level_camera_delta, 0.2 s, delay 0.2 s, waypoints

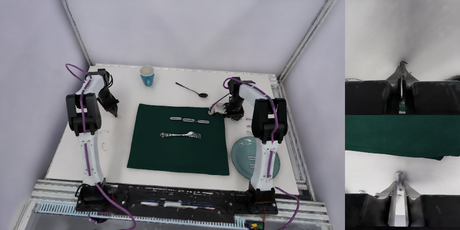R 342 917 582, 0 100 -1, -9 1 100, 12. L -291 917 601, 2 100 -1, 77 -1 64, 1. Camera 930, 1 84 55, 100 -1 0

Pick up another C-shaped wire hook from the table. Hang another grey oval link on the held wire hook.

R490460490507508522493 L500465490519513502499
